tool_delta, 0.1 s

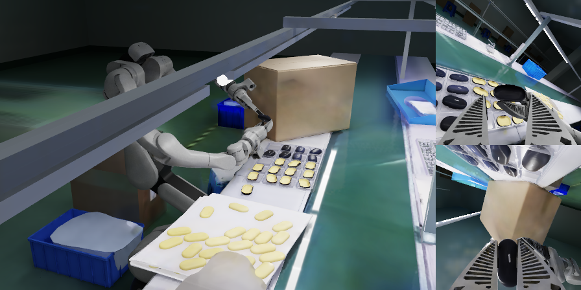R 233 617 1992, 45 -14 88, -83 30 47, 38. L 200 578 2044, 50 30 -82, -55 -62 -56, 88. Camera 803, 0 34 94, 100 0 0

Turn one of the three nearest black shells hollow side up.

R500500500500500500494 L500502517499501506501
